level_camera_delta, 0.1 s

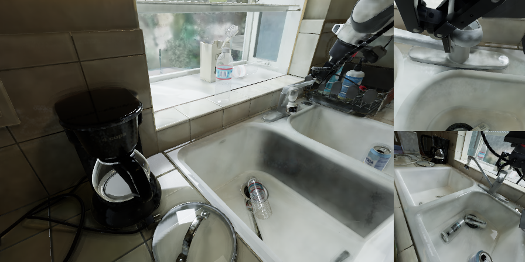R 476 245 724, -17 96 22, 75 -2 66, 88. Camera 393, 0 53 85, 100 0 0

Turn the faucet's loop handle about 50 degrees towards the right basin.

R512502519498473501500
